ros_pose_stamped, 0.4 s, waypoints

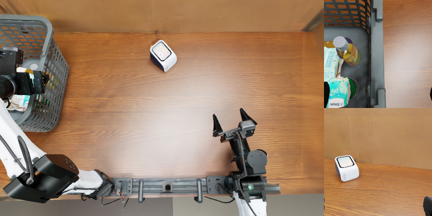R 242 -212 200, 98 20 0, 20 -98 1, 98. L 348 450 307, 65 -6 -75, -6 -100 2, 97. Camera 29 34 896, 33 -1 -95, -2 -100 0
right_pose: {position: {x: 0.2416, y: -0.2122, z: 0.1998}, orientation: {x: -0.703, y: -0.072, z: -0.704, w: 0.067}}
right_gripper: {position: 0.0980}
left_pose: {position: {x: 0.3481, y: 0.4498, z: 0.3075}, orientation: {x: 0.936, y: -0.026, z: 0.350, w: 0.020}}
left_gripper: {position: 0.0974}

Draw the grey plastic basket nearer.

right_pose: {position: {x: 0.2416, y: -0.2122, z: 0.1999}, orientation: {x: -0.703, y: -0.072, z: -0.704, w: 0.067}}
left_pose: {position: {x: 0.3755, y: 0.4531, z: 0.2874}, orientation: {x: 0.936, y: -0.025, z: 0.352, w: 0.014}}
left_gripper: {position: 0.0748}
